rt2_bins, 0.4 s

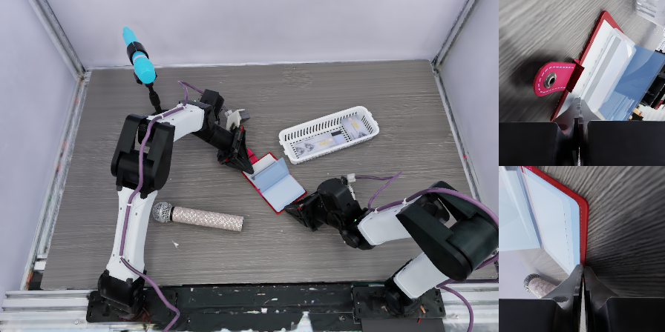R 241 -76 11, 59 46 -67, -53 -41 -75, 0. L 358 29 16, -18 -76 -62, -9 -62 78, 0. Camera -166 14 960, 49 2 -87, -1 -100 -2

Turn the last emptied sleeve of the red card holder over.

0 128 128 128 128 128 128 255 102 106 135 106 134 127 255
